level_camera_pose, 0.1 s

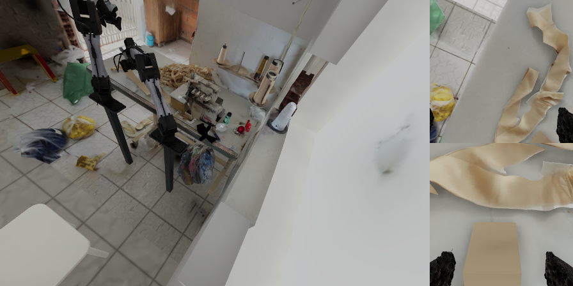R -449 759 1127, -43 79 44, 71 0 70, 70. L -558 573 1275, 6 89 45, 99 -1 -12, 94. Camera 798, 16 78 60, 98 -20 0
R388690532457579544571500570070 L361643569506589545599499488094

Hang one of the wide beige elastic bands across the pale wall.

R387694531458580543571500570065
